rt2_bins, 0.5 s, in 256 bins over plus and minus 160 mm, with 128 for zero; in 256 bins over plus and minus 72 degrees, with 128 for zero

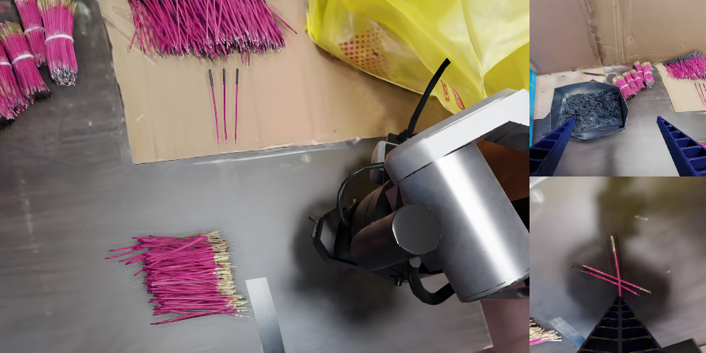R 197 -69 19, 0 -1 -100, -58 -81 1, 1. L 352 328 237, 81 -20 -56, -26 -97 -3, 103. Camera 226 141 715, 13 -21 -97, -37 -92 15

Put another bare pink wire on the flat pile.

0 135 141 146 128 128 128 255 128 128 128 128 128 128 0
